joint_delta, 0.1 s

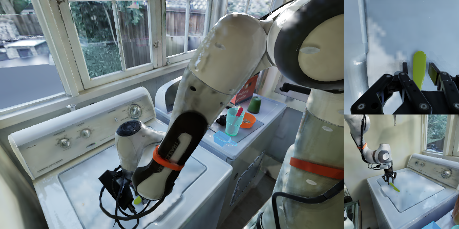R joints 24 6 10 -148 -8 156 124, 372 258 24, 3 -1 -100, 99 13 3, 42. Camera 1 393 652, 66 -50 -56, -61 -80 0

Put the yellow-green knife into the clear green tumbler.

R501520497507492519506501
